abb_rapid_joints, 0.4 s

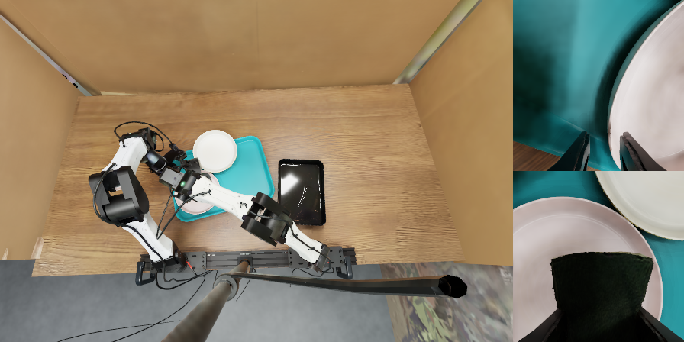R joints 62 130 110 -59 15 46, 276 166 85, 35 8 -93, 26 -97 2, 40. L joints 13 119 83 -69 13 46, 321 281 45, -20 -28 -94, -51 -78 35, 17. Camera 23 -49 940, 33 0 -94, -3 -100 -2
T_ROB_R: MoveAbsJ [62.2,129.6,110.3,-58.6,15.3,46.1], vmax, fine, tool0;
T_ROB_R: g_MoveTo 39.6;
T_ROB_L: MoveAbsJ [12.8,118.9,82.9,-69.5,13.2,46.0], vmax, fine, tool0;
T_ROB_L: g_MoveTo 17.3;

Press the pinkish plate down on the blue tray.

T_ROB_R: g_MoveTo 28.6;
T_ROB_L: MoveAbsJ [12.5,117.8,84.0,-70.7,13.0,46.2], vmax, fine, tool0;
T_ROB_L: g_MoveTo 23.5;
